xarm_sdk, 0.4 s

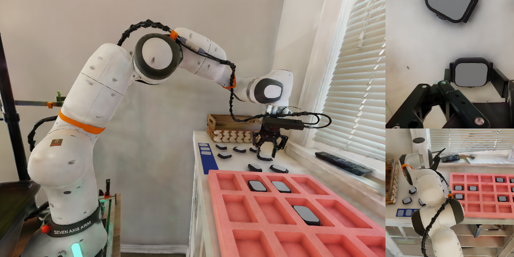R 701 -30 24, 0 -1 -100, -83 56 0, 59. Camera 150 -474 286, 39 89 -26, 92 -38 7
arm.set_servo_cartesian([700.9, -29.7, 24.4, -179.8, -0.2, -124.0])
arm.set_gripper_position(577)

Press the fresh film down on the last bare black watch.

arm.set_servo_cartesian([700.0, -30.1, 34.3, -180.0, -0.4, -124.0])
arm.set_gripper_position(574)
